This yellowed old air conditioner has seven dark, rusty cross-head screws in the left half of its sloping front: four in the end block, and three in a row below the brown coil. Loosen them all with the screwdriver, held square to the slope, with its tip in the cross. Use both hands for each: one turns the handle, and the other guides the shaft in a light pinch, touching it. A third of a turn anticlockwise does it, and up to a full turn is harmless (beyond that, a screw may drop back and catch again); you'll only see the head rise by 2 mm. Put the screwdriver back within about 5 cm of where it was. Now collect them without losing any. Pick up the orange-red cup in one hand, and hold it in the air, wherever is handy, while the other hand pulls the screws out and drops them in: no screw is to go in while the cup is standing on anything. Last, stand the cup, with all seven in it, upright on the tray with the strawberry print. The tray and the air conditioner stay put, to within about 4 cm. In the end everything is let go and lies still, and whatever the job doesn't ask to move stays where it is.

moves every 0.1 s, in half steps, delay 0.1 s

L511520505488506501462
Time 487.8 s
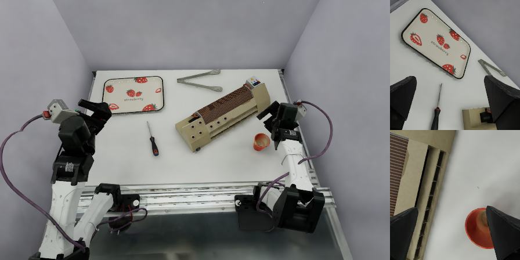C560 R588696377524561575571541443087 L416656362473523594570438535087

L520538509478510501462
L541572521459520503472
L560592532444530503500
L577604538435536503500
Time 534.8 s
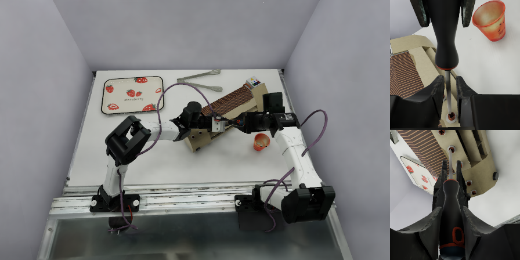C560 R548684367471582549505553415026 L545699376598516508498552415013

R499496497
R499492502
R499492502
R499494502
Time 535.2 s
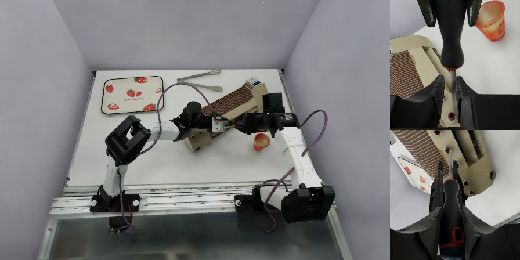C560 R548684366471583548505552414026 L545699376598516508498552415013

R499494502
R498496504
R498496504
R498496504
R498496504
R501496503
R498496504
R498496504
R498496504
R501496503
R501496503
R499496502
R498496504
R498498504
hold
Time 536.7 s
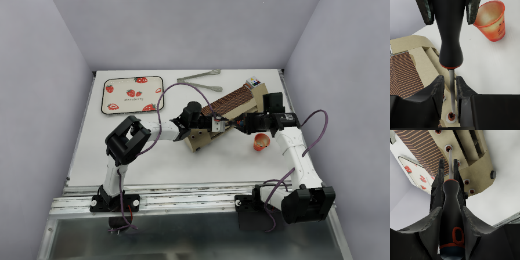C560 R548684366470582548505552415026 L545699376598516508498552415013

hold
hold
hold
hold
R500502500
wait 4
R500504500
R497508501
R497510501
R498512504
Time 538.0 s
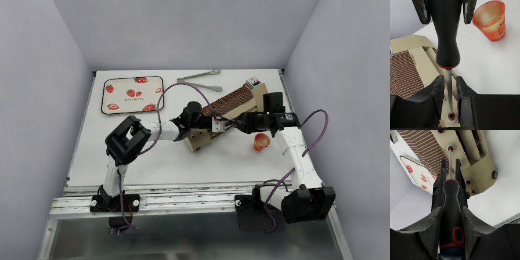C560 R548683367470582549505553415026 L545699376598516508498552415013

R497516503
R496520505
R494520504
R493520501 L502502496
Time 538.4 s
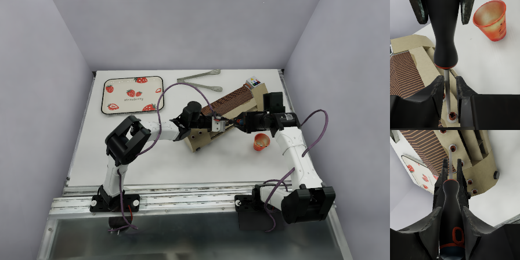C560 R548683368470581550505554416026 L545699376598516508499552415013

R494520499 L502502496
R496520498 L502502496
R496520498 L500502496
R496520498 L503502495
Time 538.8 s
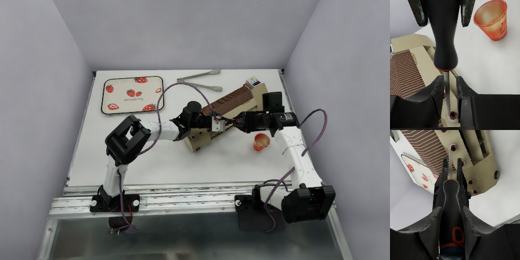C560 R547683368470581550506554416026 L545699376598516509499552415013

R498520499 L502502496
R499518497 L500502496
R502516496 L500502496
R502512496 L502502496
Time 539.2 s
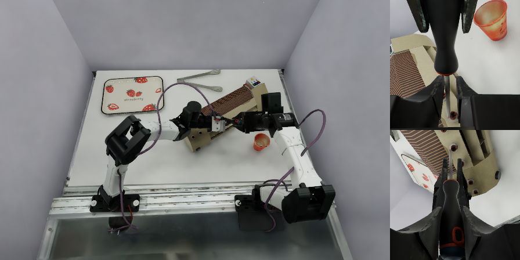C560 R546684368469581550505554416026 L545699376598516509499552415013

R503510495 L502502496
R503510495 L500502496
R503508493
R503508493
R503508493
R503508493
R503508495
R503508495
R503508495
R503508495
R503508495
R503508495
R503508495
R503506495
R502506496
R502504496
R502504496
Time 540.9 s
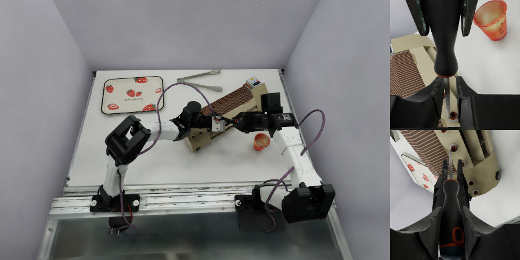C560 R546684368469581550505554416026 L545699376598516508499552415013

R507496490
R512488484
R510490483
R508490484
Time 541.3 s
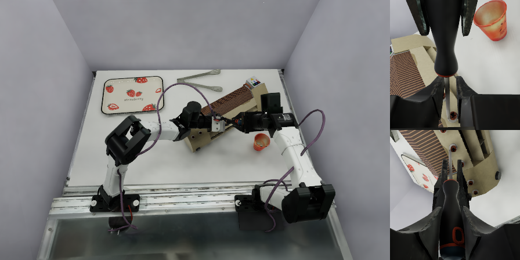C560 R546685368470581550505554416026 L545699376598516508499553415013

R504490486
R504490486
R504490486
R504490486
R504490486
R504490486
R503490488
R502490490
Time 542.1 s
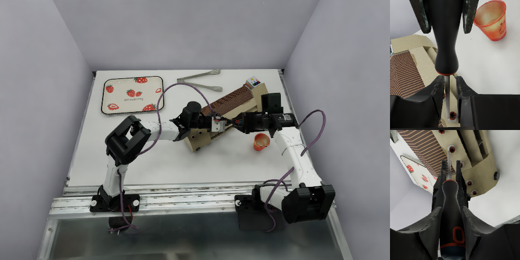C560 R547684368470581550505554416026 L545699376598516508499553415013

R501494494
R497492505
R493484519512498503490 L501486518503494497500
R494482523514498504490 L499484522506492496500
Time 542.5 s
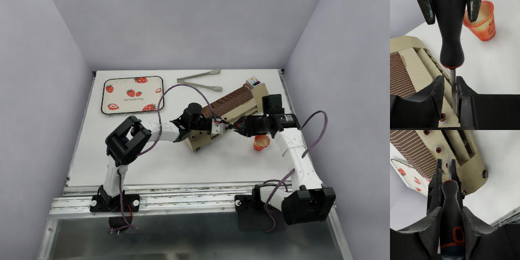C560 R548686363471585544506548412026 L545702373598518504494550414013

R494482522512498503490 L499484522506492496500
R494484522512500503490 L500484520504492495500
R495484520512500503490 L501484518504494495500
R496486518510500502490 L500484515503496497500
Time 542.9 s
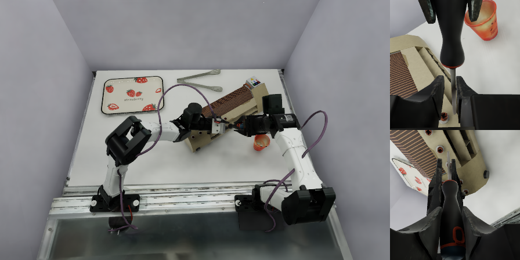C560 R548686364471584545506549413026 L545702374598518505495550414013

R496488514507500503490 L500488509
R496490509 L503490503
R497494505 L503494497
R497496503 L505496494
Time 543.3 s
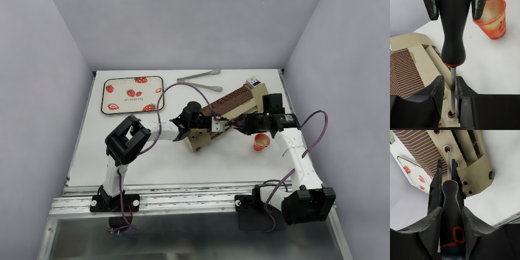C560 R548684366471582549506552415026 L544700376598517509499552415013

L503498493
L503500493
L503502493
L502502492
L502502492
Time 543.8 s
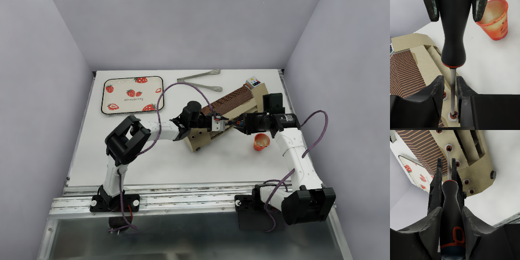C560 R548684366470582549506553415026 L544699377598516509499552415013

L502502492
L502502492
L503502493
L503502495
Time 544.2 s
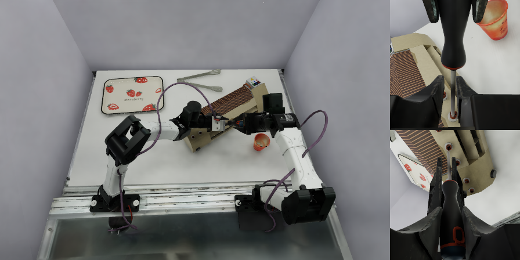C560 R547684366469582549506553415026 L544699377598516509499552415013

L501502494
R504502500 L500502496
R508504502 L500502496
R506502501
R506502501
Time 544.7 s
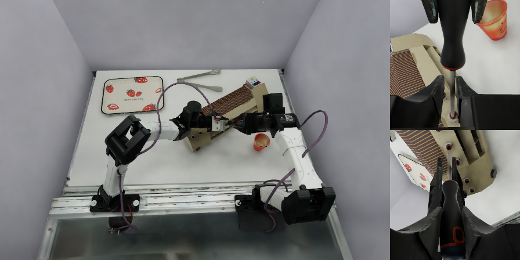C560 R547684366469582549506553415026 L544699377598517509499552415013

R504502500
R504502500
R504502500
R503502499
hold
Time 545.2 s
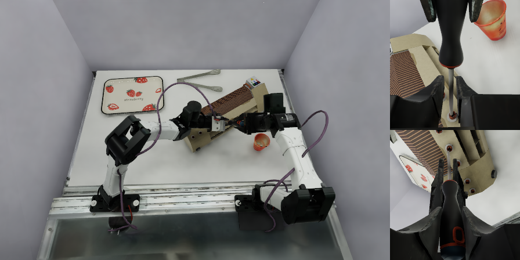C560 R548684366470582549505552415026 L544700376598517508498552415013

hold
hold
R503502499
R503502499
R503502499
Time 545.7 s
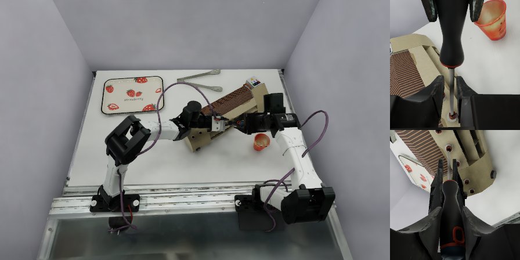C560 R548684366470582549506552415026 L544700376598517508498552415013

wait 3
R500506500
R501508503
R501510503
R499510502
R499512502
R498512504
R498514504
R497516505
R497518507
R496520509
R495518506
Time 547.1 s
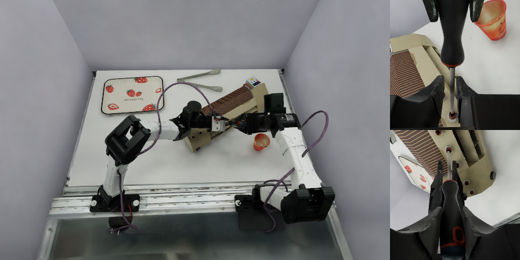C560 R548685366470582549506552415026 L544700376598517508498552415013

R495514506
R496512505
R497512505
R497512505
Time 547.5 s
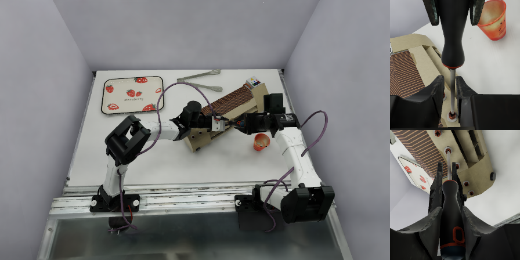C560 R548685367470582548506552415026 L544700376598517508498552415013

R497510505
R498508504
R499506502
R499506502
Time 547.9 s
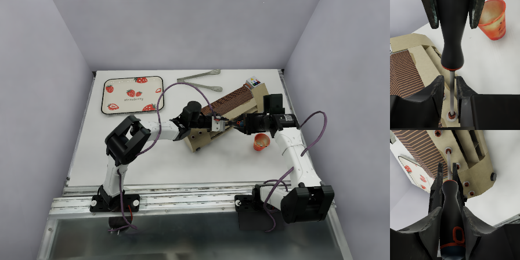C560 R548686367469582549506553415026 L544700376598517508498552414013

R499506502
R499506502 L500500500500500500495
R499506502 L500500500500500500495
R499506502 L500500500500500500495
R499506502 L500498504501498498495
R499506502 L500498504501498498495
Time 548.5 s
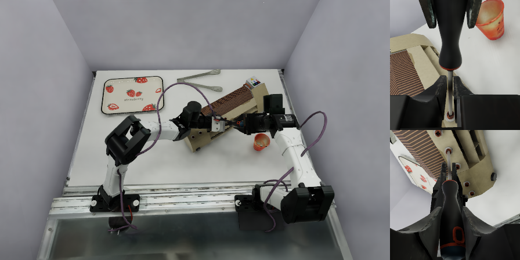C560 R548686367469582549505553415026 L544700376598517507497552414006

R499506502 L501498503501498498495
R498506499 L501498503498498499508
R498506499
R503510497511468467490 L500498504
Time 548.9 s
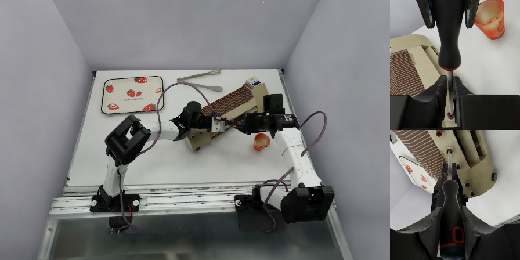C560 R548686367469581549505553415026 L544700376598517507497552415006

R510512493523436436490
R510510498539402416490
R512504499549380408490 L501498503500498500508
R518504504551370404490 L501496503
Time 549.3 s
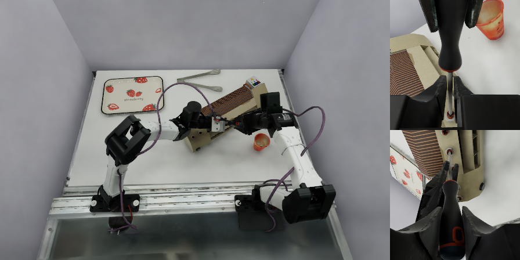C560 R547685367473581553538559429026 L544700376598517507497551414007

R522504506554364402490 L501496503
R524500511556362398490 L501496503
R525498514558360394490
R521496516558360393490
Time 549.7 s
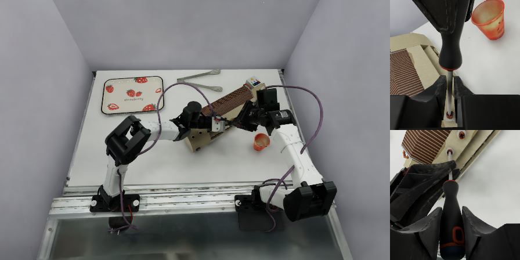C560 R547685368471577557584549477026 L544700376598517508498551414007

R520494518561360392490
R516492518562360394490
R513492519562362394490
R509494519564360395490
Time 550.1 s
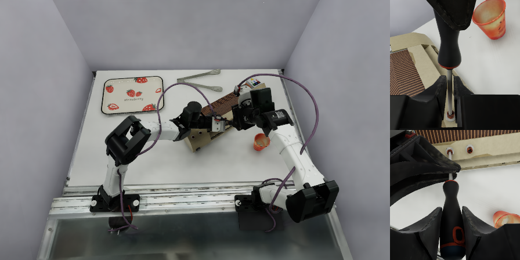C560 R547684368465574557584499554026 L544700376598517509498552414006

R502494519566358396490
R500496513564366404490
R496498509559372410490
R497502505544406434490
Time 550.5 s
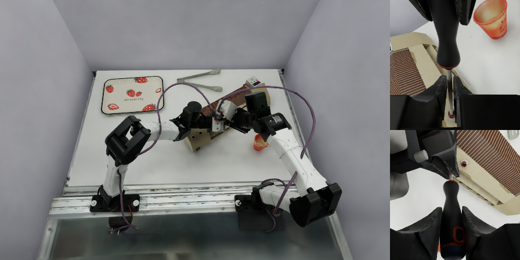C560 R546684368460574553526453585026 L544700377598517509499552415006

R499506502529438456490
R503508499508476482490
R504512495496504500490
R507510490490510502490 L501498498501502498529
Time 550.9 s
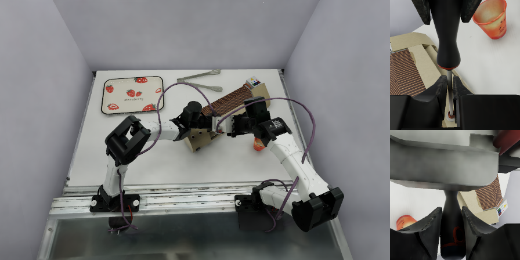C560 R546684367459575552492440580026 L544700376598517509498552415006

R510506483490508502490 L501498498501502498529
R512502479489504499490 L501498498501502498521
R516496474490502498490
R518490475489512504490
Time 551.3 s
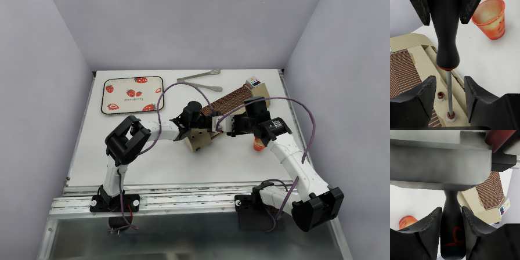C560 R546684367459575552495441581026 L545700376598517508498552415034

R518484475487520509490
R514484474476546528490 L502500501
R512484475466572544490 L504500502
R508486473456596561490 L505500503
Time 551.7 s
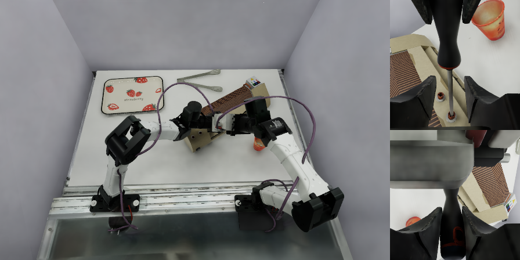C560 R546684367459575552502443582026 L545700376598517508498552415034

R502488472449610571490 L508502502
R497488474444620578490 L506502501
R491478481444628582490 L505506498
R485476480442632588490 L498504499
